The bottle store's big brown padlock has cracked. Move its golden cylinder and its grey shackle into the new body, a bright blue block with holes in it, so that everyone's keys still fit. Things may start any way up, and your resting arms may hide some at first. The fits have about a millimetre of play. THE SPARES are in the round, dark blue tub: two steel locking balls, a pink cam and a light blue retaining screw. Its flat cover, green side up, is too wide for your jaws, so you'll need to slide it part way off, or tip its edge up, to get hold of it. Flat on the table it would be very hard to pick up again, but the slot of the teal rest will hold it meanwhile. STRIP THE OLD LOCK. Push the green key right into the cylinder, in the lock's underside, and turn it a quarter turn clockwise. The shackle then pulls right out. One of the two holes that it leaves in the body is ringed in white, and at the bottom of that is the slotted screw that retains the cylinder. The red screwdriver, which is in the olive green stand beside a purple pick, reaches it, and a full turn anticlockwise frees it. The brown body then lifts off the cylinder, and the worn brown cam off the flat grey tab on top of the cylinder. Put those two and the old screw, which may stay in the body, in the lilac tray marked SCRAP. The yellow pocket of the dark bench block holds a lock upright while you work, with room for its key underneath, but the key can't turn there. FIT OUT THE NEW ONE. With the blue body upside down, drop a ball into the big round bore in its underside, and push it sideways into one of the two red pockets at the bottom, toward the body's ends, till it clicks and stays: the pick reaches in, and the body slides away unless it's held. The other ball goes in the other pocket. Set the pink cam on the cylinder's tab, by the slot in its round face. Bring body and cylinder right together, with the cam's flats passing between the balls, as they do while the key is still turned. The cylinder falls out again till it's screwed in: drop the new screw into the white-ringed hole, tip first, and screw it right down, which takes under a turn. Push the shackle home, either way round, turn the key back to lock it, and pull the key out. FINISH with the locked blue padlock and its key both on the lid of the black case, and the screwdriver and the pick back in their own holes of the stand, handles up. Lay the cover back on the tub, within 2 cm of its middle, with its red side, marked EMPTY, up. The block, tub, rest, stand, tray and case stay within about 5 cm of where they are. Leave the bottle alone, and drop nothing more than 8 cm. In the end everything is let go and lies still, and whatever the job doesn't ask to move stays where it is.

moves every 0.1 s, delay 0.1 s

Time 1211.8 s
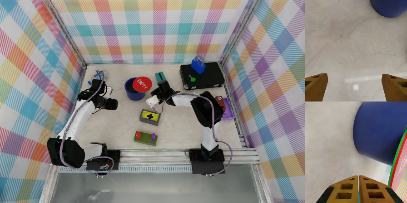C560 R496727394447567552456425550000 L432704363506593537599498488069

R516489534497513510500
R509489537497512510500
R502490532498509508500
R499498529496508506500
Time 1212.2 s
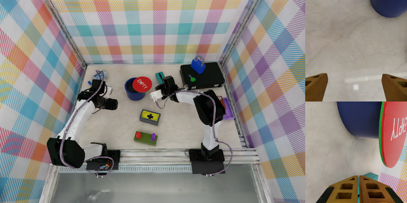C560 R500723404448563558469423556000 L432704363506593537599498488069

R499506524495508505500
R499508524494508505500
R502509519494508503500
R501508518494507503500
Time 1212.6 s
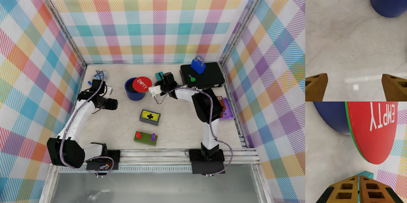C560 R499723409448562559476423559000 L432704363506593537599498488069

R501508516495507502500
R501509516495507502500
R501511515494507501500
R502511515494507501500
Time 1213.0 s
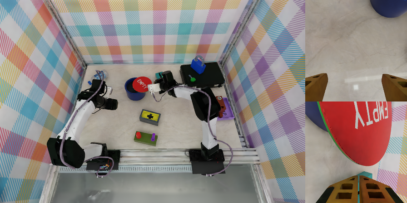C560 R497722412448561559481424562000 L432704363506593537599498488069

R502510515495508501500
R504511513496507500500
R505511511496506499500
R505511509497505498500
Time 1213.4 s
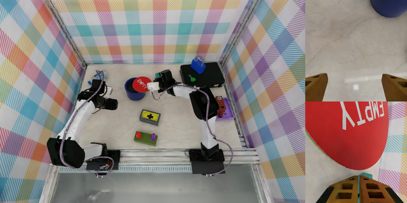C560 R496722414448561560484425564000 L432704363506593537599498488069

R506510508497505498500
R506510508498505498500
R506510508498504498500
R505509507498504498500
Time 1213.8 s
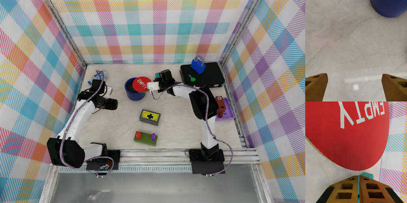C560 R496723415449562560485425565000 L432704363506593537599498488069

R504505505498503498500
R503502503
R502499501
hold
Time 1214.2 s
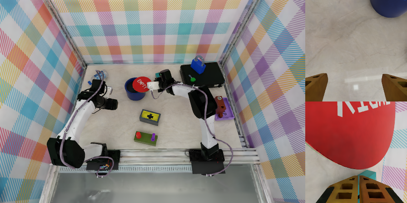C560 R497725416452564560486427566000 L432704363506593537599498488069

hold
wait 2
R495500499
R491500498
R487500498
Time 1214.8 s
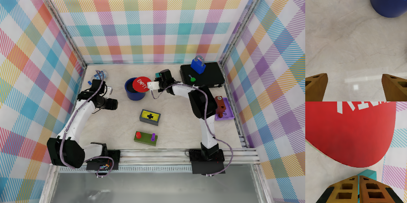C560 R497725416453564560486427567000 L432704363506593537599498488069

R483500497
R481501496
R479501493
R479501493
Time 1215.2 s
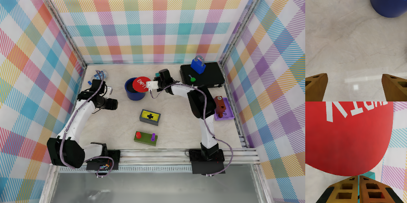C560 R494724417453564561487427567000 L432704363506593537599498488069

R480501494
R480501495
R480501494
R480501493
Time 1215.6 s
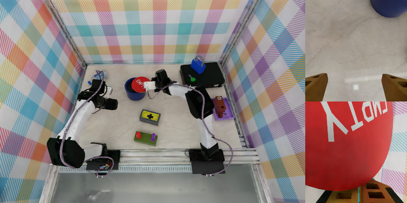C560 R490724416453564561487427567000 L432704363506593537599498488069

R481501493
R483501494
R484501494
R483502494
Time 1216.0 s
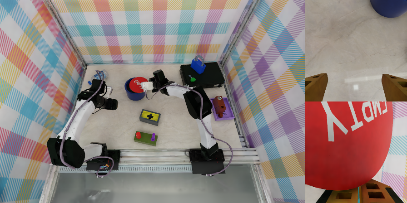C560 R487724416453564561487427567000 L432704363506593537599498488069

R483501494
R485501494
R488502494
R491502495
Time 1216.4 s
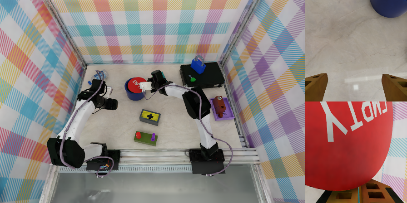C560 R485724415453564561487427567000 L432704363506593537599498488069

R492502495
R492501495
R492501495
R492501496
R494501497
R497500499
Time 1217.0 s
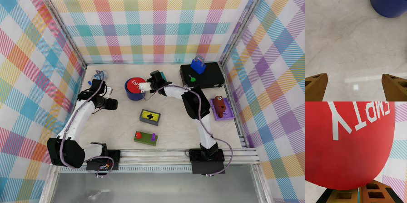C560 R483725414453564560486427567000 L432704363506593537599498488069

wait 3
R512495503
R524492505
R535484500497504503500
R544477494494508504500
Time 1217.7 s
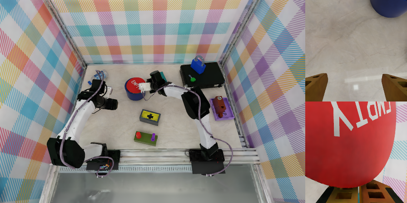C560 R486726415454565560487428568000 L432704363506593537599498488069

R547467487491513506500
R543458483491515509500
R533464483492513508500
R536474480490515507500
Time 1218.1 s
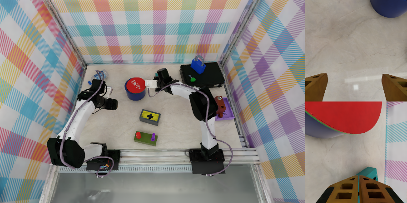C560 R497716413458567561500432574000 L432704363506593537599498488069

R541482478487517507500
R538489479488515505500
R542484479489518505500
R543482477489520506500
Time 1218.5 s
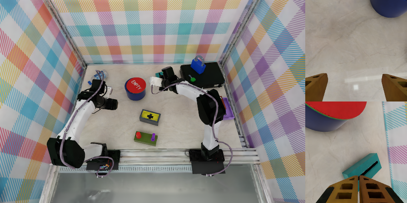C560 R505712409462571560515441579000 L432704363506593537599498488069

R538486479490517504500
R541486477490518505500
R544488475489520505500
R538492477491517504500
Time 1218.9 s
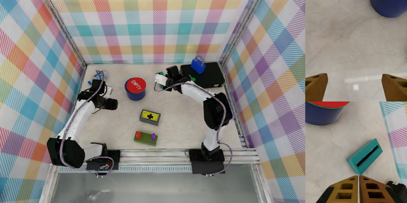C560 R514707404468575558531450581000 L432704363506593537599498488069

R540490475491518504500
R542491472490520505500
R536495475491517504500
R539493474491519504500
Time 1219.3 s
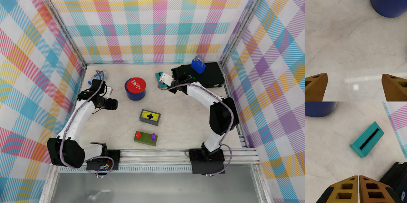C560 R523704399474578557547459578000 L432704363506593537599498488069

R541495471490520505500
R536498474491517503500
R539497471490519504500
R540498468490520505500
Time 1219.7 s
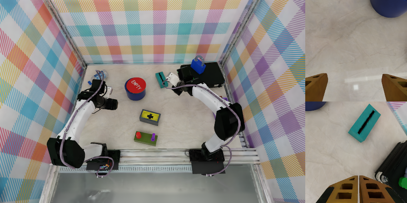C560 R530702395479581555561467572000 L432704363506593537599498488069

R534500471491517503500
R537500469491518504500
R538501466490520504500
R533503470491517503500
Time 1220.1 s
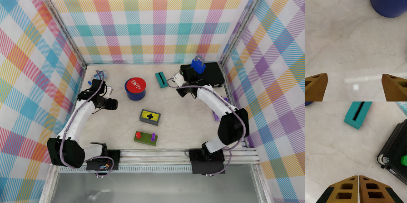C560 R539701389484584551574476563000 L432704363506593537599498488069

R534503467491519504500
R535504464490520505500
R531506468491517503500
R533504465491518503500
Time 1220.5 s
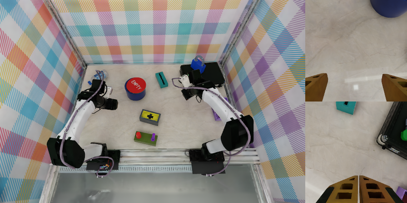C560 R548700383488587547585485550000 L432704363506593537599498488069

R531506464490519504500
R529507466491516503500
R527507467491516503500
R523508468492514503500
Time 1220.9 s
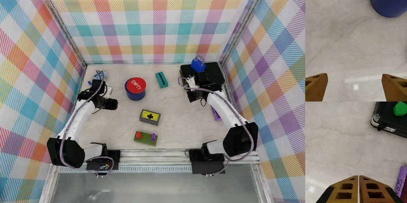C560 R555700377491590543592491537000 L432704363506593537599498488069

R523508468492514502500
R520507470493513502500
R515506476494509501500
R514507477494508501500
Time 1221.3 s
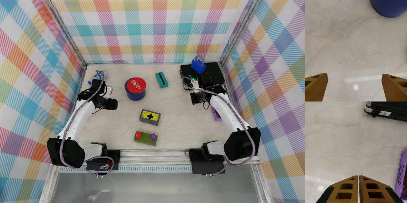C560 R559701372494592540596495526000 L432704363506593537599498488069

R514507478495507501500
R514506478495507501500
R513506478495507501500
R512506478495506501500
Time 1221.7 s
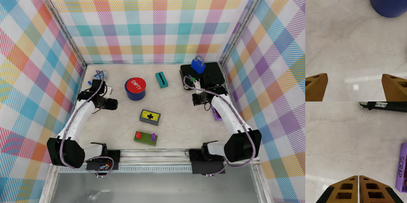C560 R562701370495593538598497521000 L432704363506593537599498488069

R511507478495506501500
R509506480496505501500
R507506483497503501500
R506506485497502500500
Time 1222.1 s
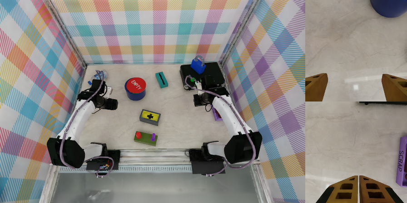C560 R563701368496593536599498517000 L432704363506593537599498488069

R506506485497501500500
R506505486
R506505486
R504504488
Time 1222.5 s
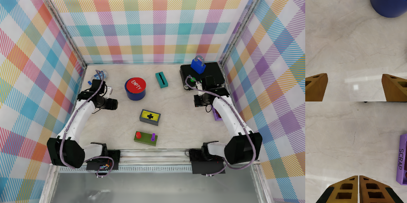C560 R564702367496594535599498515000 L432704363506593537599498488069

R502502492
R500502496
hold
hold
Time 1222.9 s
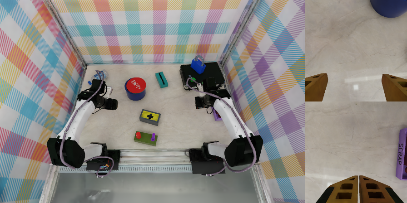C560 R565703365496594534599498515000 L432704363506593537599498488069

hold
hold
hold
R500500501500500500540
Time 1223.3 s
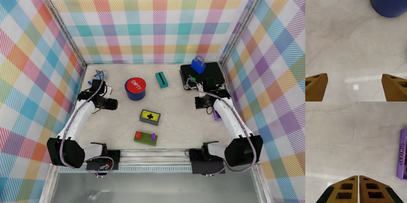C560 R565703365496594534599499515000 L432704363506593537599498488069

R500500501500500500540
R500500501500500500540
R500500501500500500529
R500500501500500500521
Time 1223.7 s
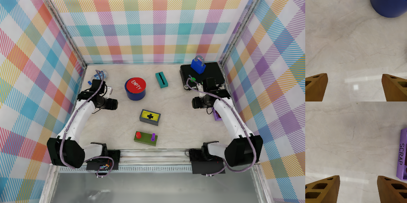C560 R565703365496594534599499515060 L432704363506593537599498488069

R500499501500500500507
hold
hold
hold
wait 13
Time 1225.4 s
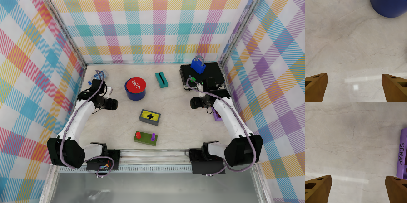C560 R565703365496594534599499515067 L432704363506593537599498488069

hold
hold
hold
hold
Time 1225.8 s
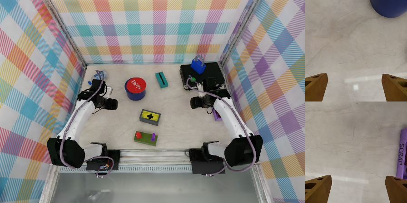C560 R565703365496594534599499515067 L432704363506593537599498488069

done
